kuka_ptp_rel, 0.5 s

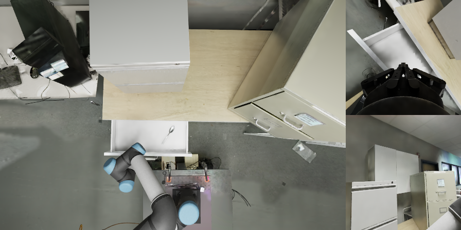R joints -140 -69 110 22 111 -197, 330 334 80, 56 0 -83, 65 -62 44, 1. Camera 473 91 1502, 6 0 -100, -1 -100 0

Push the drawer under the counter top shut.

PTP_REL {A1 9.09, A2 10.54, A3 2.84, A4 -8.81, A5 -1.54, A6 22.84}
GRIP(0.4)
